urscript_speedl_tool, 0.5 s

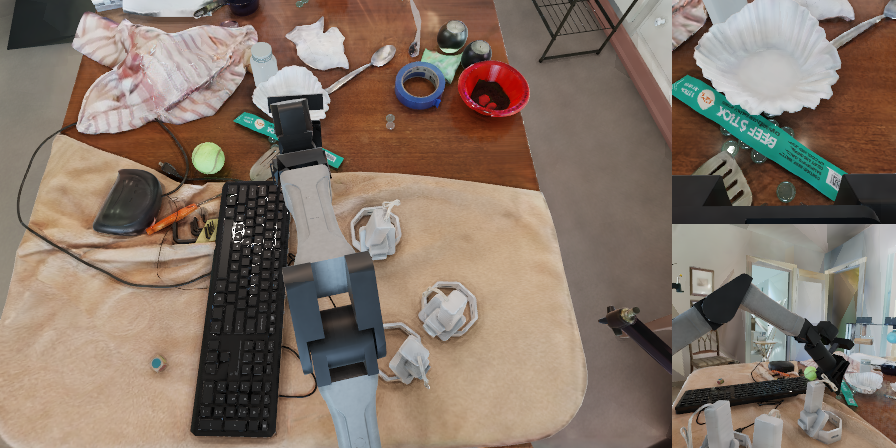R -65 737 459, -5 71 70, 100 0 8, 27. Camera 767, 0 91 41, 100 0 0

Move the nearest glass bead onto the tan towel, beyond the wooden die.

speedl(in_tool([-0.002, 0.000, 0.025, -0.01, 0.01, 0.00]), a=5)
rq_move(158)
